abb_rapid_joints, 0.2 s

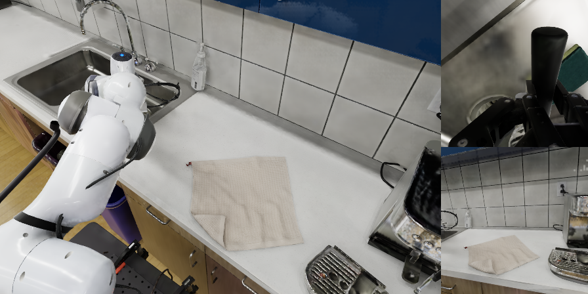R joints 18 72 35 -61 -30 134 -6, 607 541 -25, 2 26 -97, -78 60 15, 26. Camera 2 -362 832, 58 39 -72, 56 -83 0
MoveAbsJ [18.1,71.9,35.3,-60.7,-29.7,133.8,-5.8], vmax, fine, tool0;
g_MoveTo 25.6;

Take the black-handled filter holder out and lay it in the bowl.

MoveAbsJ [20.3,77.2,34.1,-53.7,-30.8,133.1,-9.2], vmax, fine, tool0;
g_MoveTo 0.0;
